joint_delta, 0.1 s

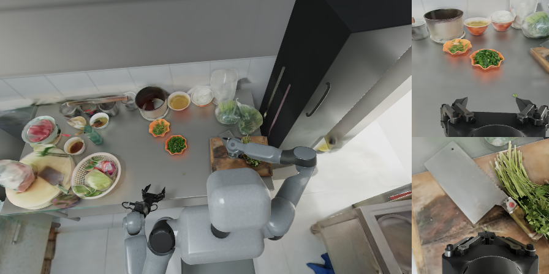R joints 17 47 -72 100 150 -3 71, 493 -172 74, 24 -9 -97, -34 -94 0, 2. L joints 117 -69 -71 -137 -25 33 31, 296 321 191, 78 -23 -57, -28 -96 1, 89. Camera -88 39 1430, 48 -2 -87, -9 -100 -2

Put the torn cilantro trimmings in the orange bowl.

R503498502501503497500499
